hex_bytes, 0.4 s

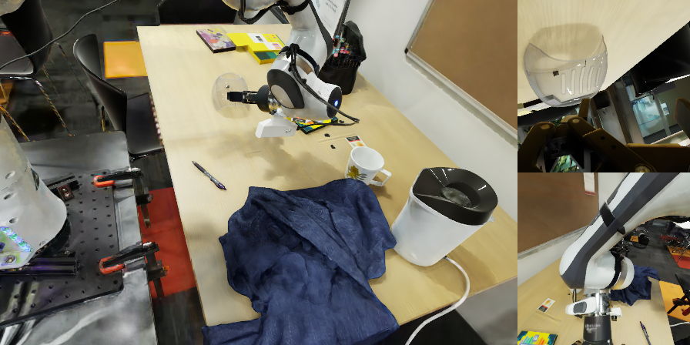R 9 526 810, -61 45 65, -79 -30 -53, 80. Camera 653, 9 72 69, 99 -13 0

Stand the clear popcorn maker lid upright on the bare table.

7FF7FD7FE80080080016E
